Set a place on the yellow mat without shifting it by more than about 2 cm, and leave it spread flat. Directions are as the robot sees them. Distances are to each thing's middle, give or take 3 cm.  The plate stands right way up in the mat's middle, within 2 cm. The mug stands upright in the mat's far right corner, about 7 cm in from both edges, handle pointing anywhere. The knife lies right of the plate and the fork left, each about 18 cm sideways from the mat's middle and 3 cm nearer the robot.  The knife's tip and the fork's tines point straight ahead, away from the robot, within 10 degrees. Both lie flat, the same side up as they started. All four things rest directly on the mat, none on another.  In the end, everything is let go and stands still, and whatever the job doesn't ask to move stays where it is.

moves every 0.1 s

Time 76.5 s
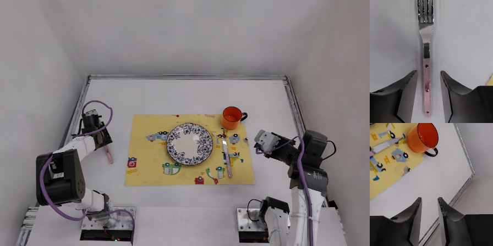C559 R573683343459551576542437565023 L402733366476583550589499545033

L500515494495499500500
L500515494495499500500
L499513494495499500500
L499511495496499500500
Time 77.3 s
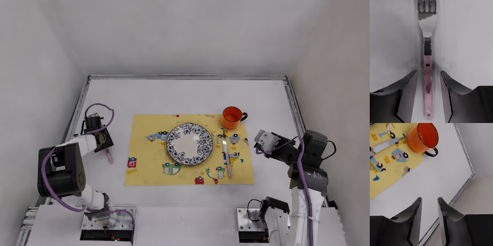C559 R573683343459551576542437565023 L402738364477587544589501545033

L500506497
L500506497498499500500
L500505497
L499505497
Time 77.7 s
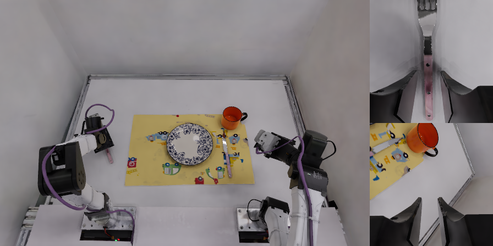C559 R573683343459551576542437565023 L402739364477588543589501545033

L499503498
L499503498
L500503498
L500503498
L500503498
L499502498
L499501499
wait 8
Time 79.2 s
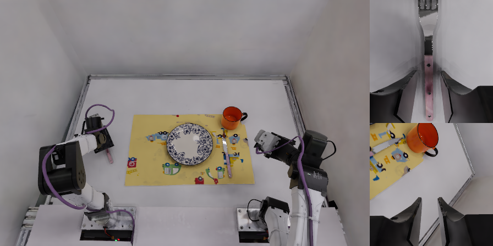C559 R573683343459551576542437565023 L402740363477588542589502545033

L500501499499500500466
L500501499499500500466
L501501499499500500477
L501501499499500500490
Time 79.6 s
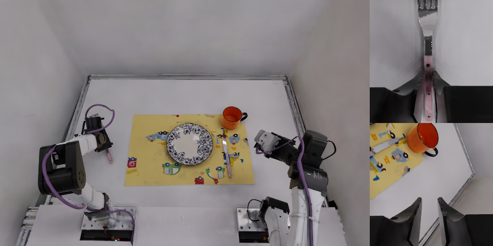C559 R573683343459551576542437565023 L402740363477588542589502546011

L500501499499500500490
L500501498499500500490
L500495498501500500490
L501488498
L501480496502500500490
L502472494503500500490
L502474496504500500490
L501479499504500500490
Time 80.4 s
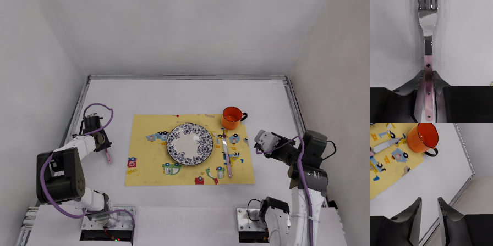C559 R573683343459551576542437565023 L402735362476587544589501546011

L500489499
L500494498
L501494500
L501493500
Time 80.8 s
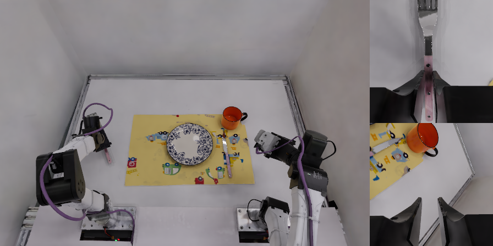C559 R573683343459551576542437565023 L402735362476587543589501546011

L501493501
L500494502
L500496502
L501499501
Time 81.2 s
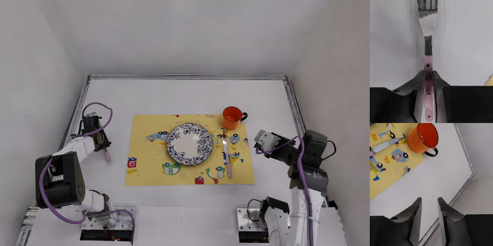C559 R573683343459551576542437565023 L402733362476586544589501546011

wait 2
L511492497500503500490
L522484493500505500490
L536483492501507500490
L545487491501509500490
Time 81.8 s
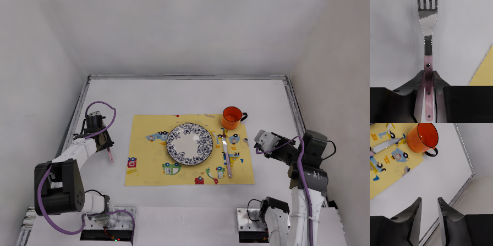C559 R573683343459551576542437565023 L409728361479585548591499541011

L543495491500508500490
L541503487498507500490
L540507484497507501490
L542509483497508501490
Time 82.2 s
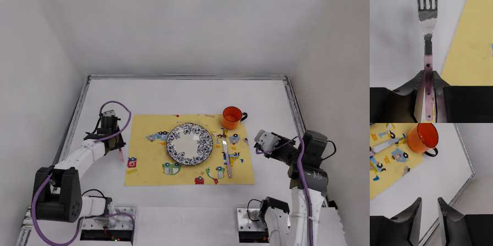C559 R573683343459551576542437565023 L424726360486585551595498530011

L530509486497505501490
L529508487498505501490
L530507488499506502490
L539507486499509502490
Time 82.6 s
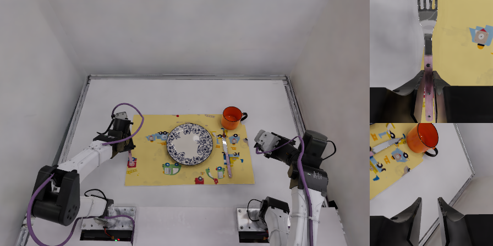C559 R573683343459551576542437565023 L435727358491585552598497522011

L530507488499507502490
L528508490499507502490
L529508492500507502490
L533508492500508502490
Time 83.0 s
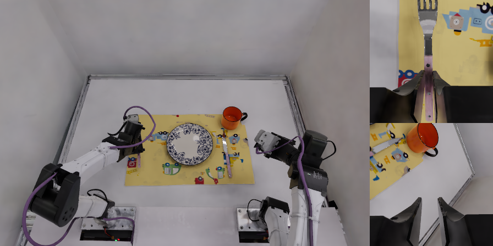C559 R573683343459551576542437565023 L446727355497585553599496512011

L535512494500509502490
L530513498501507502490
L527512502502506501490
L519513505501504501490
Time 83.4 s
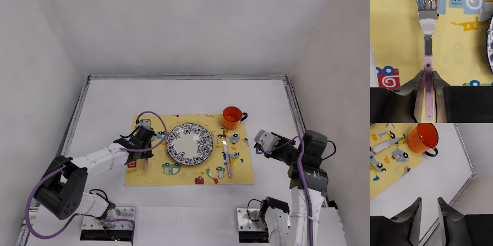C559 R573683343459551576542437565023 L454731351500587550600498502011

L512512506501501501490
L506512507501500502490
L505511506501500502490
L505509506
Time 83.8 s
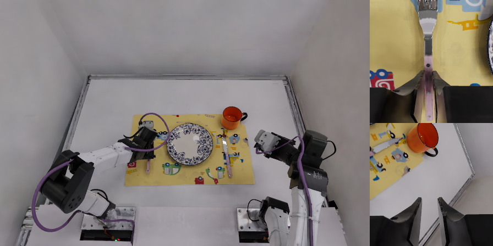C559 R573683343459551576542437565023 L456735352500588548600499502011

L504509505501500502490
L503510503500500503490
L502512502499500503490
L502510502
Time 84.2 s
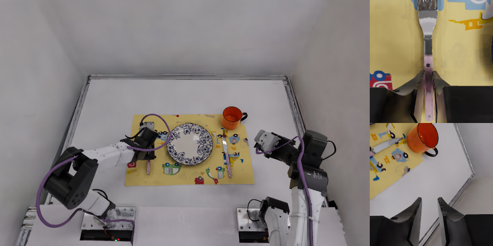C559 R573683343459551576542437565023 L455737351498589546600501502011

L503506503
L503503504
L503502504
L503502504
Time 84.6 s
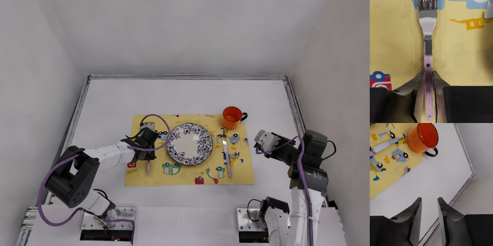C559 R573683343459551576542437565023 L456738351498589546600501502011

L503503503
L503502503
L502502503
L501500502
